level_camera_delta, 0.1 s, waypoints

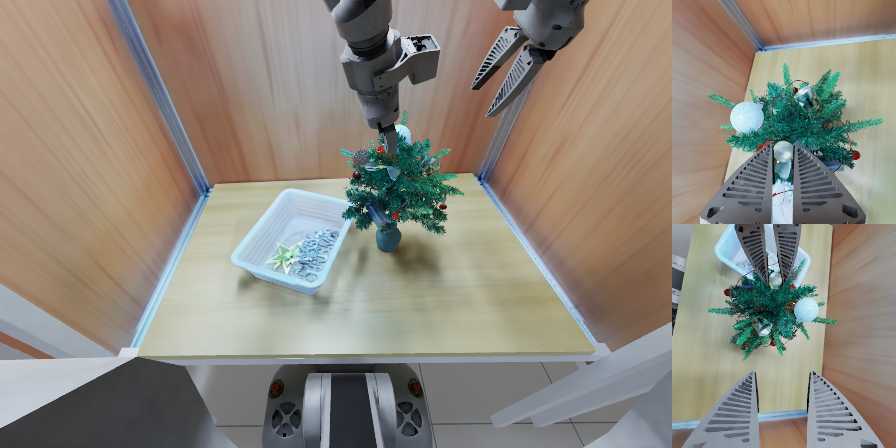R 292 199 549, -14 94 30, -15 -32 94, 67. L 113 295 538, 28 87 40, 22 34 -91, 25. Base. Head 0 45. Camera 679, -1 71 71, 100 1 0

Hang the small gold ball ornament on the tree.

R501500499501500501502 L503510504499498499493 B500500500 E500498
